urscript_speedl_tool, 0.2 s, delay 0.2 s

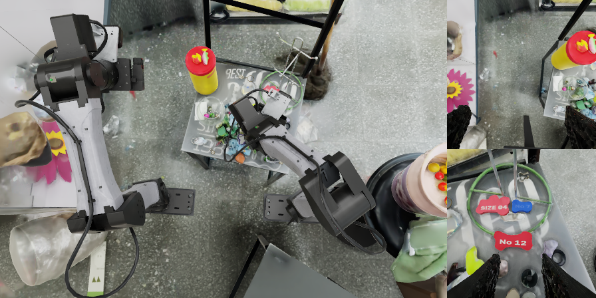R 121 921 303, 35 75 56, 85 -1 -52, 44. L -258 664 319, 1 89 46, 100 1 -3, 94. Camera 982, -3 98 21, 100 3 0

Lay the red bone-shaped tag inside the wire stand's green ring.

speedl(in_tool([-0.006, 0.004, 0.031, -0.02, 0.00, -0.02]), a=5) # right
rq_move(138) # right
speedl(in_tool([0.000, 0.000, 0.000, 0.00, 0.00, 0.00]), a=5) # left
rq_move(0) # left
